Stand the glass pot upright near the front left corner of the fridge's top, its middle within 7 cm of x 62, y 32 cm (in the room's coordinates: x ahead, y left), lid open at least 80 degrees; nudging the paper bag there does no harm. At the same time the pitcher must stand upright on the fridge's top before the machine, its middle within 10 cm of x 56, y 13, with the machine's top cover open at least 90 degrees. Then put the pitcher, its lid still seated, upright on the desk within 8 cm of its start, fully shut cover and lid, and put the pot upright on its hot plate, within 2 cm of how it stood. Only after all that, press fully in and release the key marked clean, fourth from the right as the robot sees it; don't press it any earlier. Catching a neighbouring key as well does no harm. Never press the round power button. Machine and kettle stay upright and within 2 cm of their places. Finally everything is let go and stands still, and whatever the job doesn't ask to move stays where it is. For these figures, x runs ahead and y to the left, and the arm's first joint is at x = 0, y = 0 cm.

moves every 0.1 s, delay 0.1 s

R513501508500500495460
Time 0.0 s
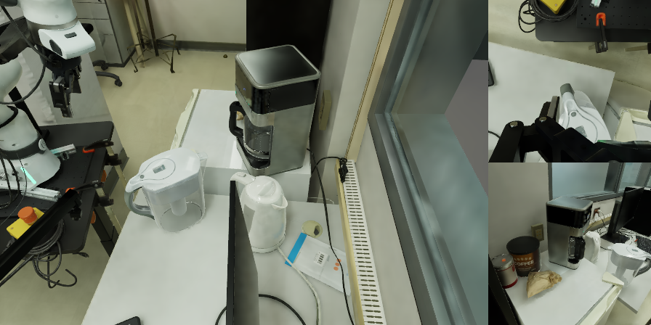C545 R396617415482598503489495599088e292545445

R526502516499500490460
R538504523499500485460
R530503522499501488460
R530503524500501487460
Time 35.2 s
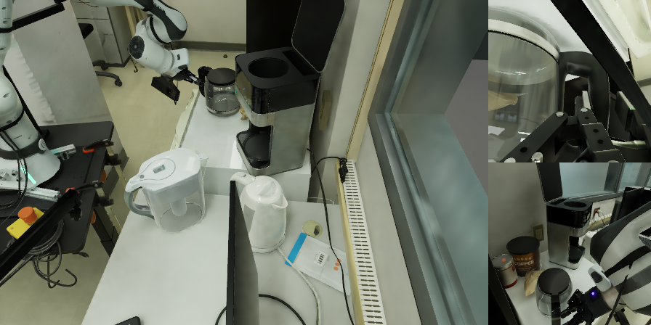C545 R451685555545572553425498566031e361560486

R488492488
R488493490
R489494491500500503500
R490494493
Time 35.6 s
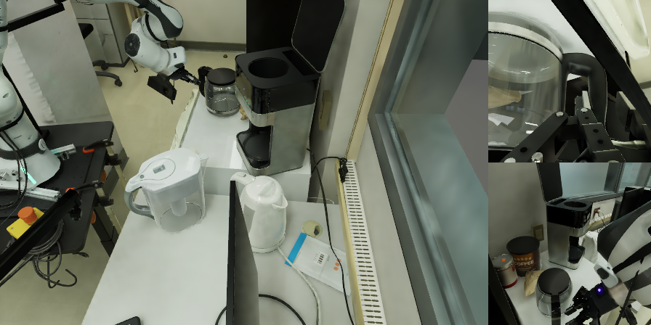C545 R448683552544572553424499565031e359557483

R491494493500500503500
R491494494501500503500
R493495495
R495497497
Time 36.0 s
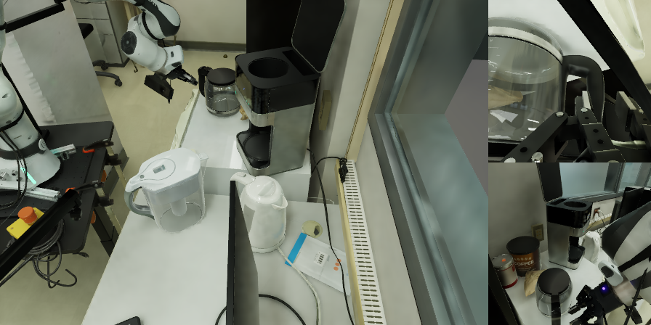C545 R447682550544573552424499565031e358556482

R496498498
R497499500
R498500501
R498500501
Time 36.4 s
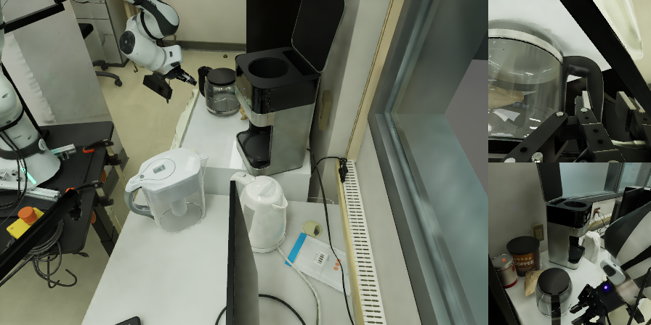C545 R446681549544573552424499565031e357555481

hold
hold
hold
hold
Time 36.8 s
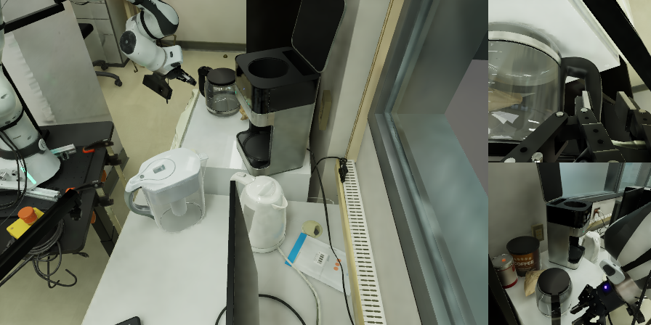C545 R445681549543574553424497565031e357555480

hold
hold
hold
R495491498503499504540
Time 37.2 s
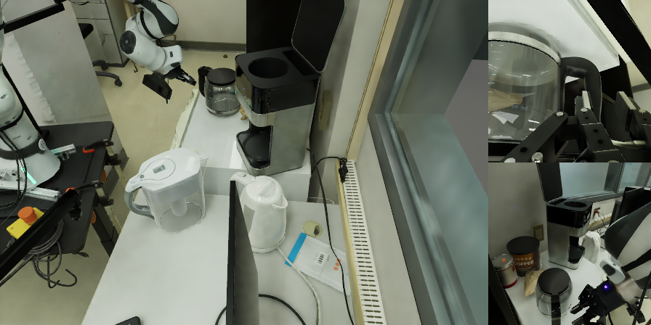C545 R445681549542574553424497565031e357554479

R489483495505499507540
R487475491506500510540
R485470488507501510540
R486469487505502511536
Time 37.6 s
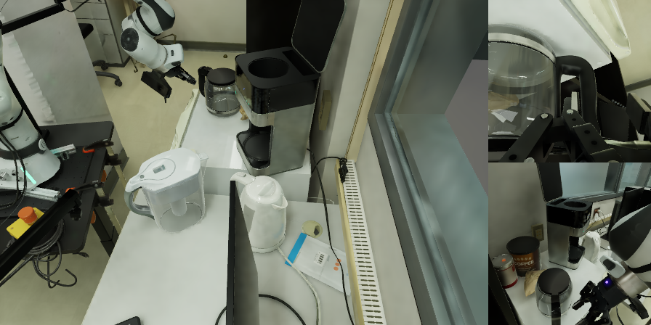C545 R443676548536575556424488564061e355552475

R487470487504503511527
R489472487502504511518
R491474488500504511508
R493476489499505510500
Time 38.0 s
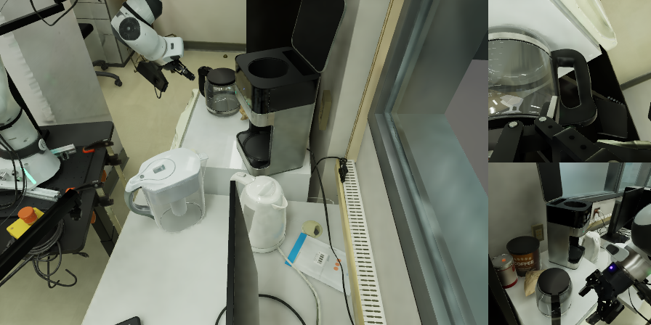C545 R442669545530576557427480565088e350547469

R495478489498506510500
R497479489497507509500
R500480489495508509500
R502481489494509507500
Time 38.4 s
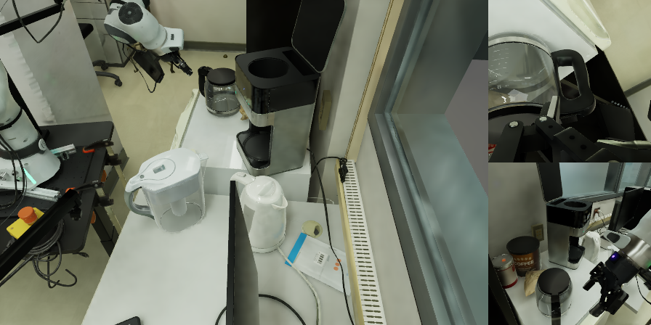C545 R441662542526581553432476570088e344544465

R504482490494510506500
R504484492494511505500
R505485494493511504500
R506487495493512503500
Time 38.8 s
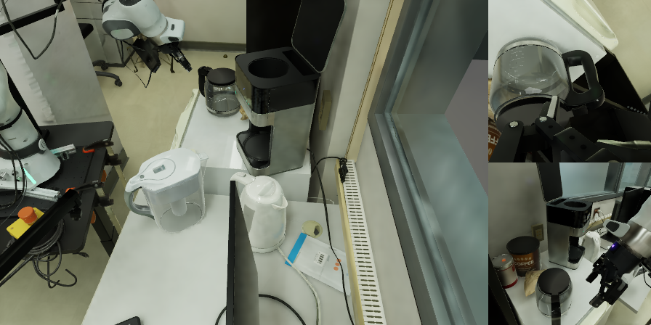C545 R442656539526586544440479577088e340543462

R507489496493513502500
R508490497493513501500
R510491498493514499500
R512492499493514498500
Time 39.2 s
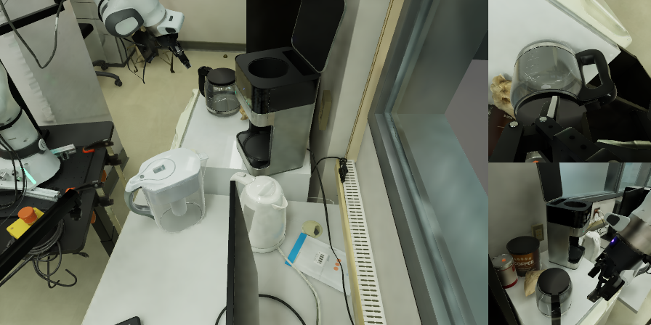C545 R444653538531590531451487587088e339542461

R514493501493514497500
R516494502494515496500
R518495503494515495500
R520498504494515493500
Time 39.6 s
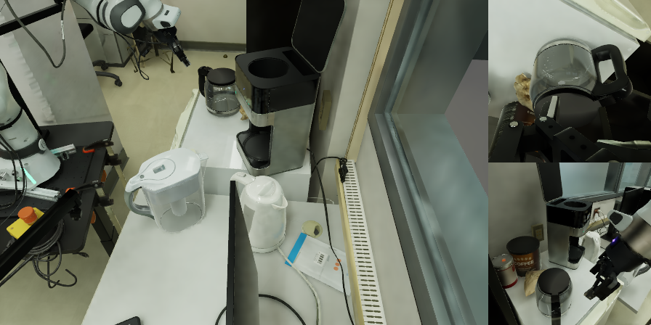C545 R445652536540590519463496593088e339542460

R522501505495515492500
R525505506496515491500
R527509508496515490500
R529511509497514488500
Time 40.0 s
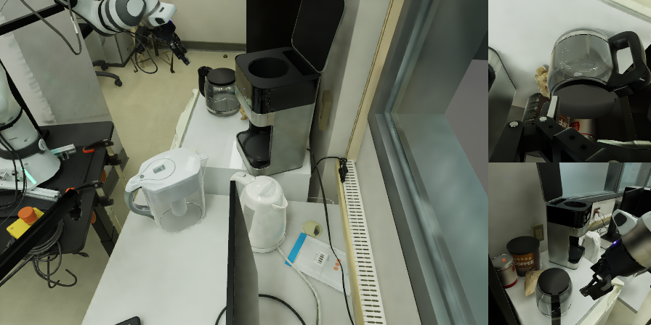C545 R448651535549587509475504597088e340543461

R530513511497514487500
R531515511498514485500
R531516512499513484500
R531517512500512484500
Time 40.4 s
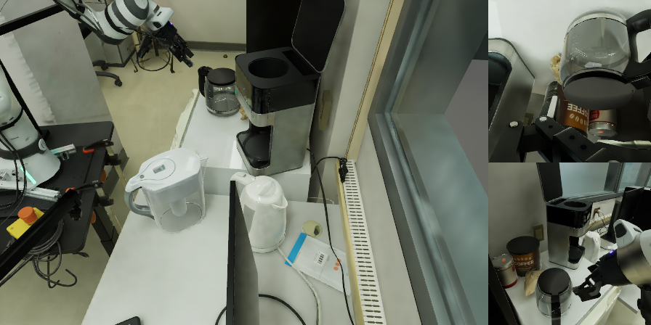C545 R453654535562579499490509599088e344544465

R529517511501510485500
R527516511501508487500
R523512510501505491500
R521510510501504492500
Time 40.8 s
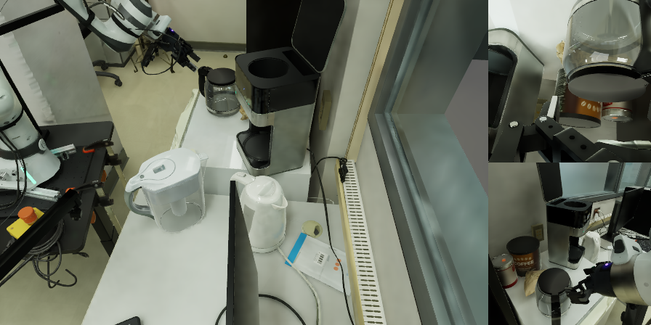C545 R458658536572569493500509600088e348547470

R520508510501503492500
R519508510501503492500
R518510510502503492500
R518511510502503492500
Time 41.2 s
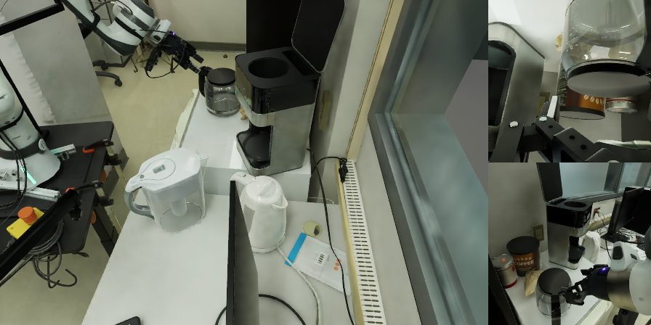C545 R461659536577563492504507600088e350548472

R516510510501502493500
R514508509500501496500
R512506509
R511504508
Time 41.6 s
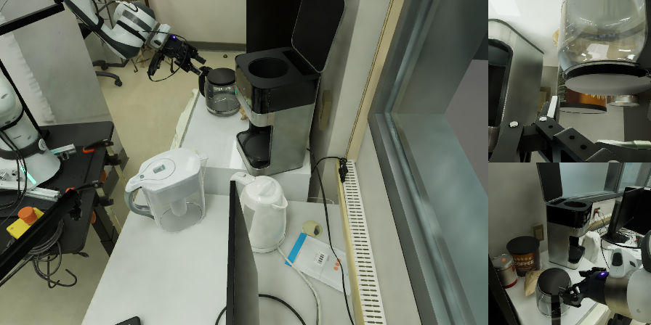C545 R462661537580559492506505600088e351550474

R510504507
R510505507
R508505507
R506505505
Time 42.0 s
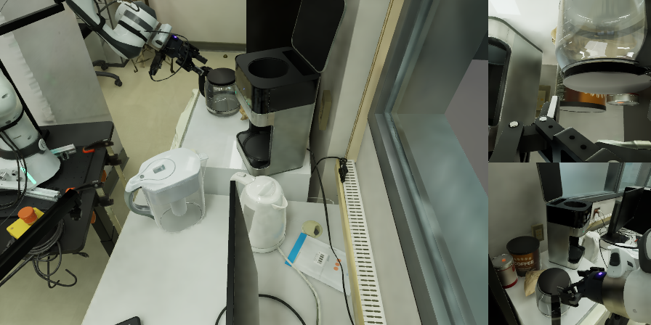C545 R464661538581558492506505600088e352551476

R503503503
hold
hold
R499498498
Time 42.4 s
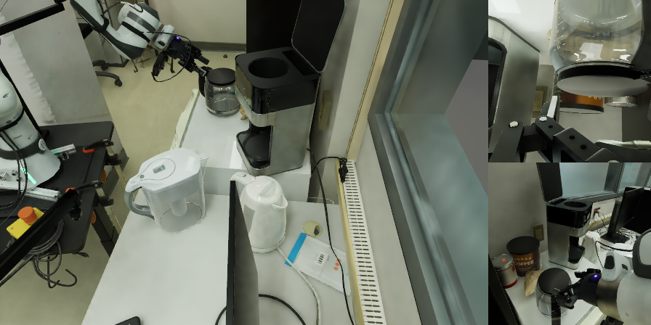C545 R465662539581558492506506600088e354552478

R498498498
R498498498
R498499499
R498499499
R498499499
R498499499
R498499499
R498502499
R499507500
R499511501
R500514501
R500518501
R500519502
R501515502
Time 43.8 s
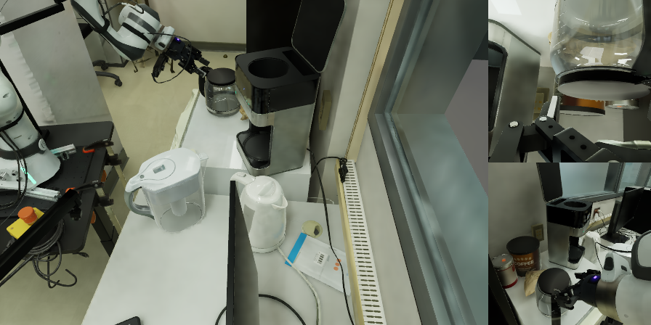C545 R465664539581558491507505600088e354552478

R502514503
R503513503
R503512504
R504510503
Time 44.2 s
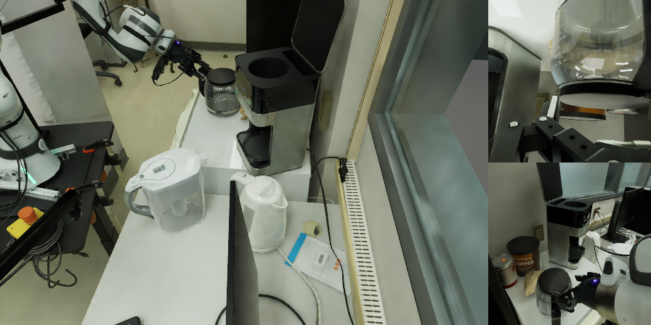C545 R464667539580559491507505600088e355553479

R506508502
R507508501
R508508500
R507508500
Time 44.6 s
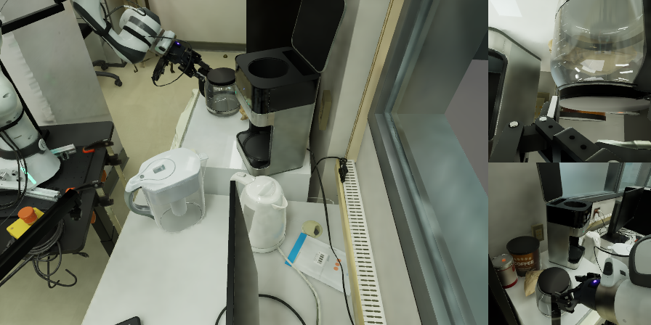C545 R465667539581559491507505600088e355553479

R507508501
R506508502
R506508502
R506508502
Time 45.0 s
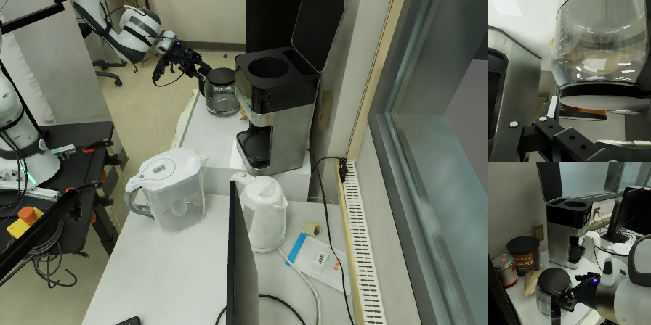C545 R465667538581558491507505600088e355554479

R505508502
R503508502
R502508501
R500507500
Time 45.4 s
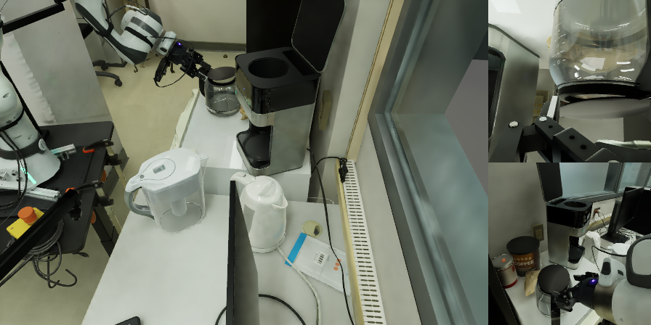C545 R466668539582557492507505600088e356554480

R499507499
R499507499
R499507499
R499507499
R499507499
R499507499
R499507499
R499507499
R498504499
R497502499
R496499499
R494496499
R493495501
R491494502
R491497502
R491499502
R491501502
R491504501
R492506501
R492508501
R492508501
R492508501
R492508501
R492508501
